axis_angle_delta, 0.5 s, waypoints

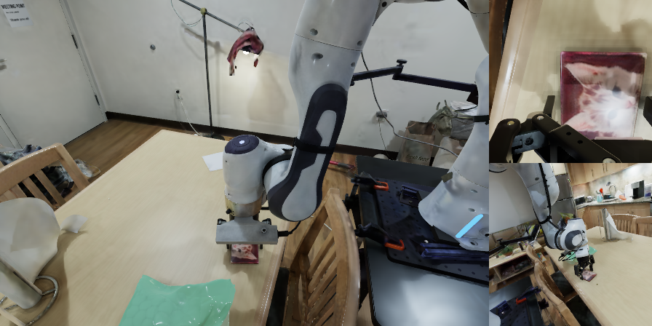R 499 140 5, -1 0 -100, 96 26 -1, 88. Camera 384 535 596, 23 -78 -59, -96 -28 0

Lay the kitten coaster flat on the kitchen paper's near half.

position: 0.2 0.0 -0.2; rotation: 0.36 -0.93 0.04 0.3; gripper: 8.4
